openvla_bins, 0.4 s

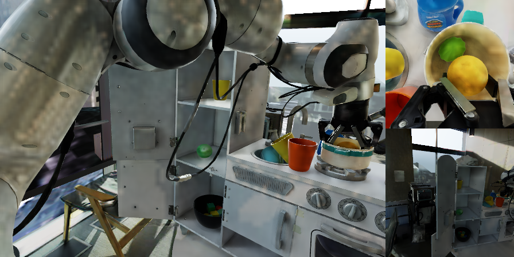R 429 68 634, 20 89 42, 80 10 -59, 65. Camera 712, 4 -97 -23

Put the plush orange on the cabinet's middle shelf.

128 128 128 129 128 129 72
